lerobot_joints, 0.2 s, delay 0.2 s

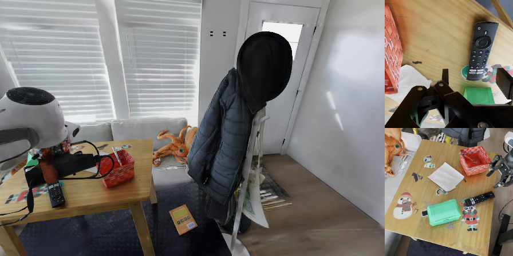R joints -21 -34 14 -151 39 127 -76, 431 29 103, 29 34 -89, -73 68 2, 63. Camera 15 -434 478, 92 2 -39, 3 -100 1
{"j1.pos": -21.4, "j2.pos": -34.4, "j3.pos": 14.3, "j4.pos": -150.5, "j5.pos": 39.0, "j6.pos": 126.6, "j7.pos": -75.7, "grip.pos": 72}

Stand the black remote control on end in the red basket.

{"j1.pos": -20.8, "j2.pos": -38.2, "j3.pos": 17.2, "j4.pos": -153.3, "j5.pos": 36.8, "j6.pos": 126.5, "j7.pos": -72.1, "grip.pos": 71}
